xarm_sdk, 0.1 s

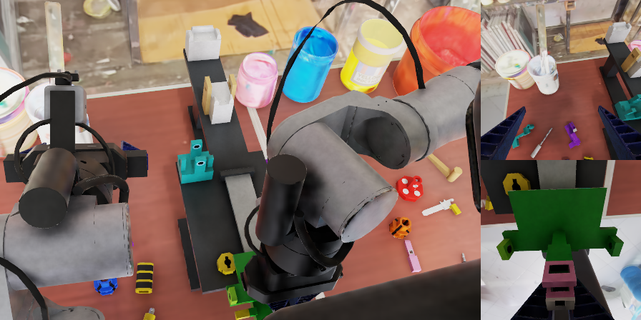R 170 4 207, -13 0 -99, -4 -100 0, 16. L 440 229 280, 81 -10 -57, -14 -99 -3, 103. Camera 38 198 856, 49 -26 -83, -28 -95 14
right.set_servo_cartesian([170.3, 3.8, 207.0, 179.8, 7.4, -2.6])
right.set_gripper_position(129)
left.set_servo_cartesian([439.7, 229.3, 280.2, -177.2, -55.1, -10.2])
left.set_gripper_position(850)

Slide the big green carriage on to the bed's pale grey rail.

right.set_servo_cartesian([176.1, 3.8, 208.0, 179.9, 7.5, -2.7])
right.set_gripper_position(0)
